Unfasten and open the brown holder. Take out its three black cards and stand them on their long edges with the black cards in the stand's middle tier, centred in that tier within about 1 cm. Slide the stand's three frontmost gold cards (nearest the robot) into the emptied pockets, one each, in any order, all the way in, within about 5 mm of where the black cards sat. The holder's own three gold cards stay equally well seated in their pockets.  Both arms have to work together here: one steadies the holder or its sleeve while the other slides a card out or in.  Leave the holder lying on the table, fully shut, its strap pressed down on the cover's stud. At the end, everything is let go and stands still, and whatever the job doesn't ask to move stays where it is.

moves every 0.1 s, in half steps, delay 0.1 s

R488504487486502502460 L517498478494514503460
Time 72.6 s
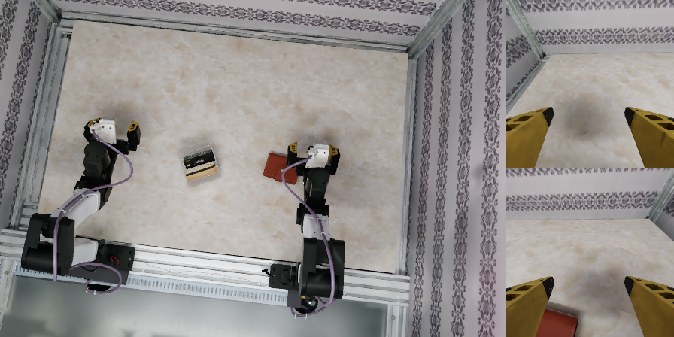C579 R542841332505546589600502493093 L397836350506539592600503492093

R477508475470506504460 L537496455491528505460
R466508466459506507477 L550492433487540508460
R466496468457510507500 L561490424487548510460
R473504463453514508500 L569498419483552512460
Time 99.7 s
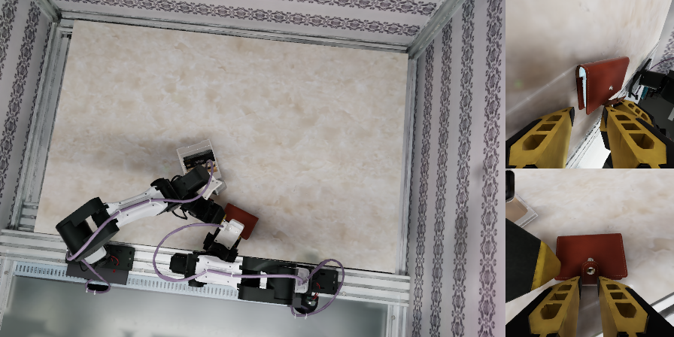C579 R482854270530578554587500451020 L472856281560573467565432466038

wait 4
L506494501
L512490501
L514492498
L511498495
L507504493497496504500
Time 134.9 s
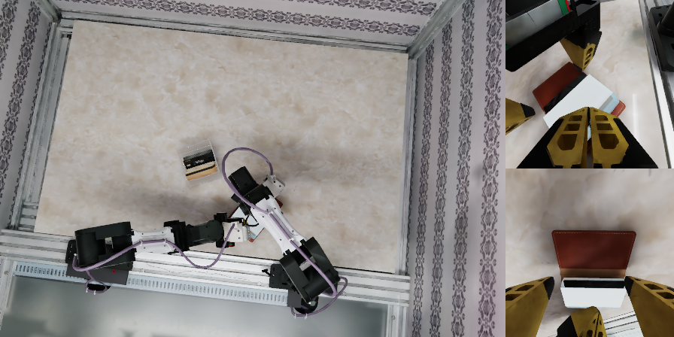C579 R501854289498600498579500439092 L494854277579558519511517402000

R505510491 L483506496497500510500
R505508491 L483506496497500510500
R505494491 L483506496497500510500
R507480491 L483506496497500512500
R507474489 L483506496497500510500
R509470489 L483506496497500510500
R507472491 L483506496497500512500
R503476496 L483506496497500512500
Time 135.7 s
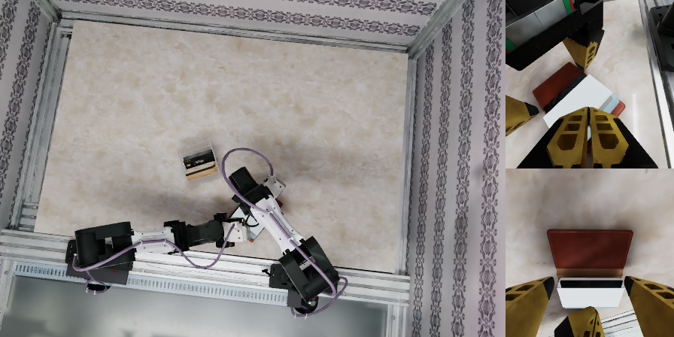C579 R502855288500600497579498438092 L494854277579558519511517402000

R504480498 L483506496497500510500
R502482498 L483506496497500510500
R502486498 L483506496497500512500
R502490498 L483506496497500512500
R502492498 L483506496497500510500
R502496498 L483506496497500510500
R502496498 L483506496497500510500
R502496498 L483508496497500512500
R502496498 L486508498497500510500
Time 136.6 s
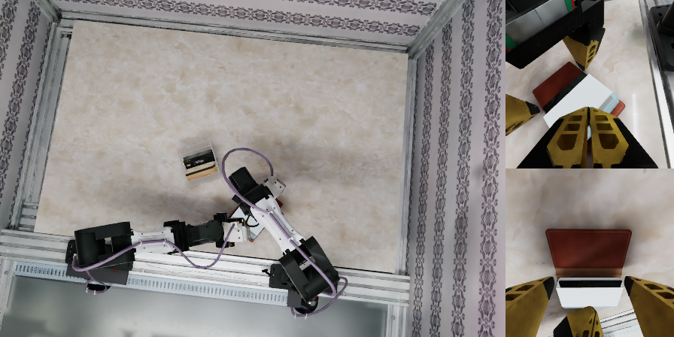C579 R502855288500600496579498438092 L494854277579558519511517402000

R502496498 L488508497497500508500
R502496498 L492506499499500506500
R502496498 L496506498
R502496498 L498506500
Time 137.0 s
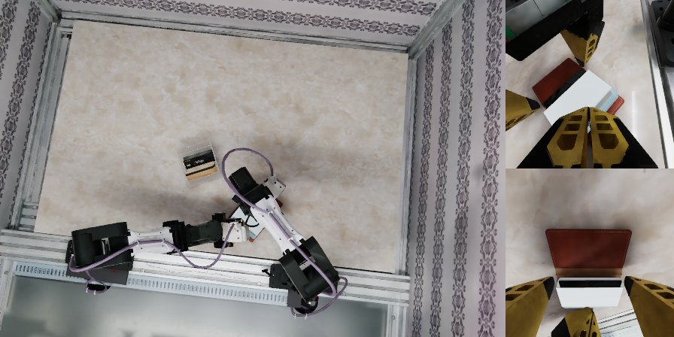C579 R502855288500600496579498438092 L492855277577561519511517402000

R502496498 L498504500
R502496498 L498504500
R502496498 L498504500
R502496498 L498504500
R502496498 L498504500
R502496498 L498504500
R502496498 L498504500
R502496498 L498504500
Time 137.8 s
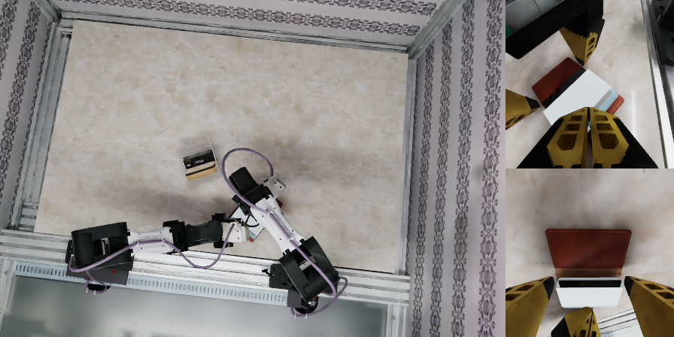C579 R502854288500600496579498438092 L492855277577561519511517402000

L498504500
L498504500
L498504500
L498504500
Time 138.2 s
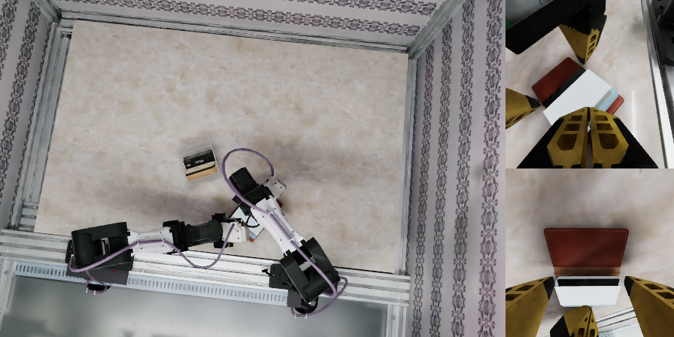C579 R502854288500600496579497438092 L492855277577561519511517402000

R498504502 L498504500
R500508502 L498504500
R500510502 L498504500
R498514504 L498504500
R498512504
R498512504 L498504500
R498512504
R498512504
R498512504
R498512504
R498512504
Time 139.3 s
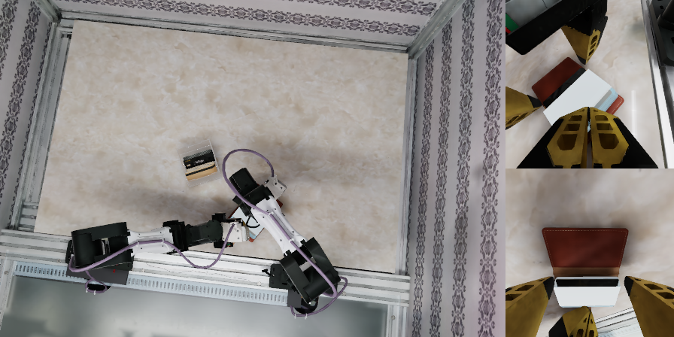C579 R503854287500600496579497438092 L492855277577561519511517402000

R498510504
R497496504
R497482506
R497478506
R497476506
R495482507
R493488511
R493492511
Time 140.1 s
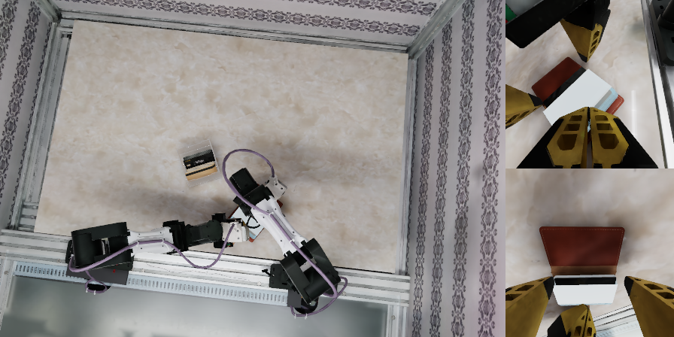C579 R503854287501600495579496438092 L492855277577561519511517402000

R493496511
R493500511
R493504511 L500502500
R493504511
R493502511
R493502511
R493502511
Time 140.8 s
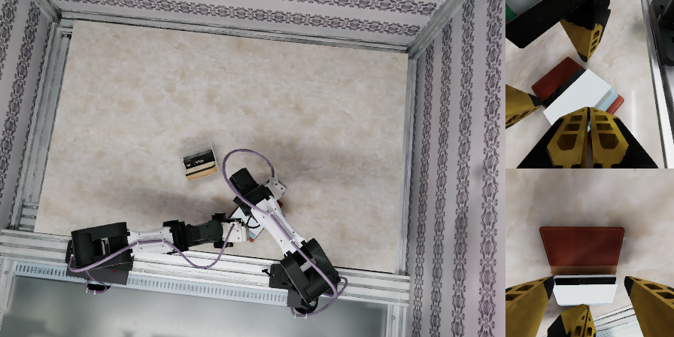C579 R503854287501600495579496438092 L492855277577561519511517402000

R493502511
R493502509
R495502507
R497502504
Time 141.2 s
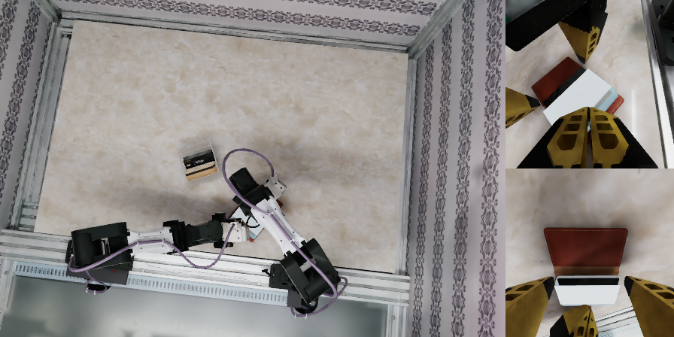C579 R502854288500600496579498438092 L492855277577561519511517402000

R498502502
hold
hold
hold
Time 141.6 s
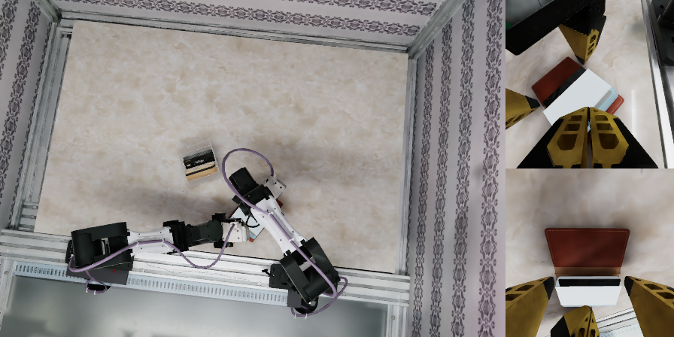C579 R502854288500600496579498439092 L492855277577561519511517402000

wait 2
R500502502
R500506502
R500508502
R500512502
R502510500
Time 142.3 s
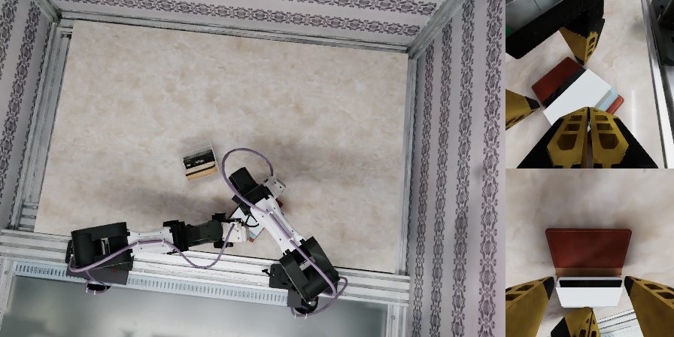C579 R502855288500600496579498439092 L492855277577561519511517402000

R502510498
R503508496
R503506496
R503506496
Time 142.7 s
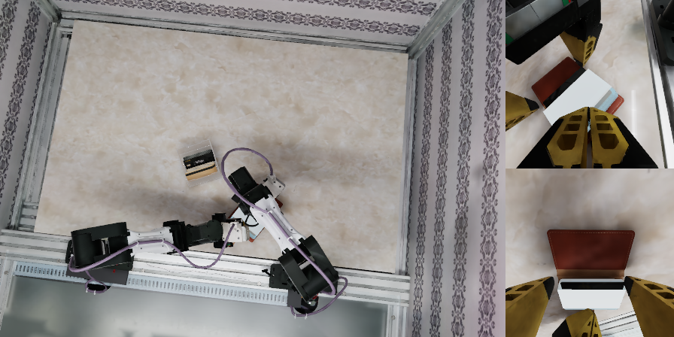C579 R502855289500600497579498439092 L492855277577561519510517402000

R505506493
R505506493
R505504493
R503502494
R503502494
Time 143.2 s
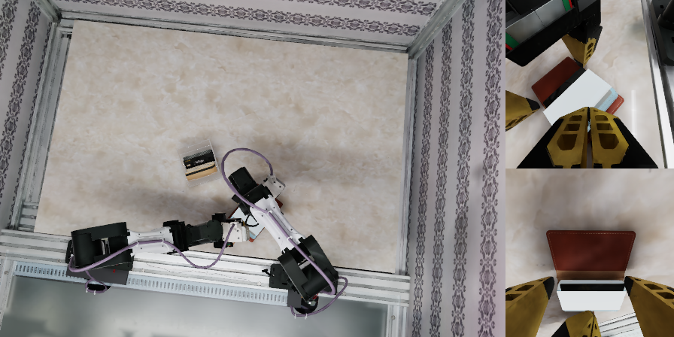C579 R502856289500600497579499439092 L492855277577561519510517402000

R503502494 L498502500
R503502494 L500500500
R503500494
R503500494
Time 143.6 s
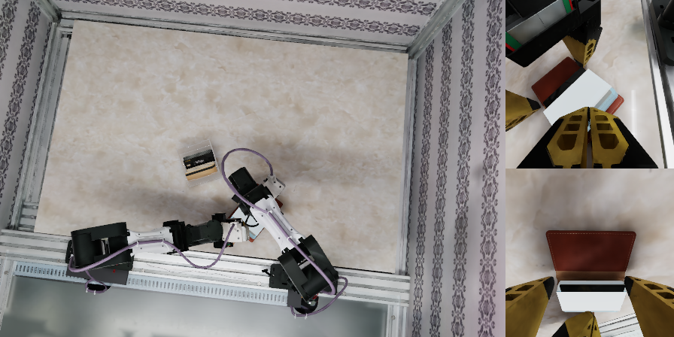C579 R502856289500600498579499439092 L492855277577561519510517402000

R503500494
R503500494
R503500494
R503500496
R503500496
R503500496
R503500496
R503500496
R503500496
R503500496
R503500496
R503500494
R503500492
R503500492
R503500492
R503500492
R503500492
R503500492
R503500492
R503500492
R503500494
R503500494
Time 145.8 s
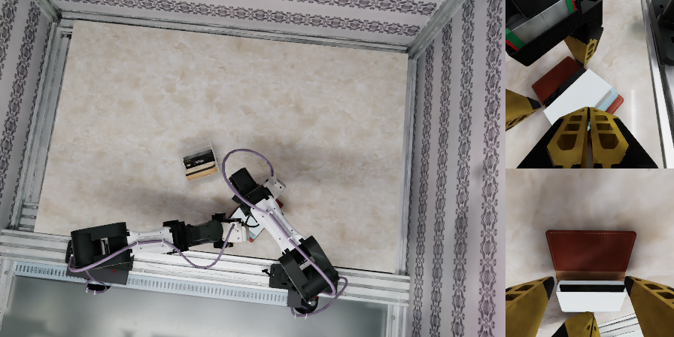C579 R502856288499600498578499438093 L492855277577562519510517402000

R503500494498500498495
R501500494498500500495
R501500494498500500494
R502500496498498498494
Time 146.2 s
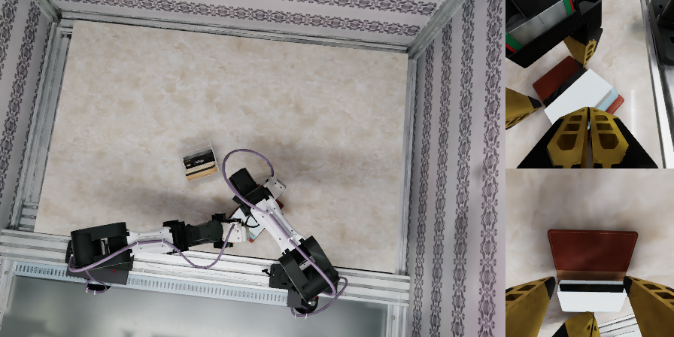C579 R502856288499600498578499437090 L492855277577562518510517402000

R502500496498498498495
R502500496498498498495
R502500496498498498507
R502500496
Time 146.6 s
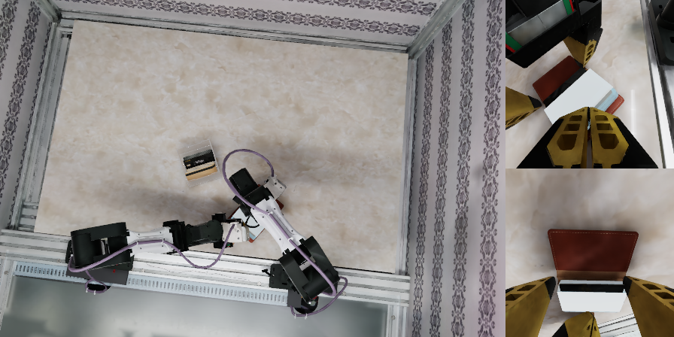C579 R502856288499600498578499437089 L492855276577562518510517402000

L500498502
hold
hold
hold
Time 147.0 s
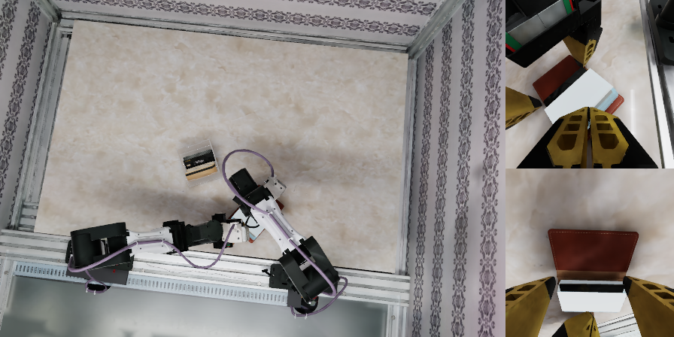C579 R502856288500600498578499437089 L492855276577562518510516402000

L500498504
L500498504
R502500500500498500514 L500498504
R502498502 L500498504
L500498504
R501498506 L503498506
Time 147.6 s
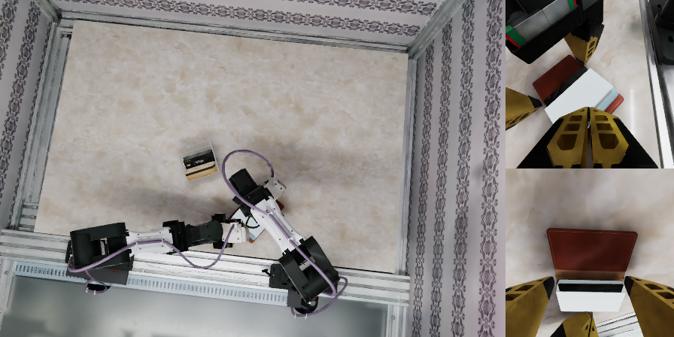C579 R502856288500600497578498438092 L492855276576562518509516402000

R501498506 L503498506
R501498506 L503498506
R501498506 L503496506
R501498506 L503496506
R500498504 L503496506
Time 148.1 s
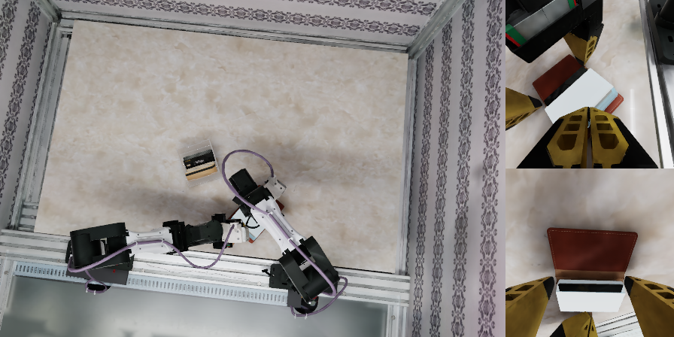C579 R503856288500600497579498439093 L492855276576562517509516402000

R501498506 L503496506
R501498506 L503496506
R500498504 L503494506
R498498504 L503494506
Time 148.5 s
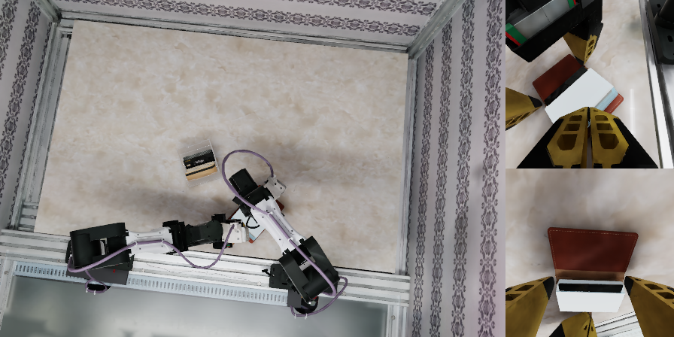C579 R503856288500600497579498439093 L492855276576562517509516402000

R498498504500504502500 L503494506
R498498504500508502500 L505494505
R498498504502510502500 L505494505
R498498504502512502500 L505494507
R498498504502510502500 L505494507
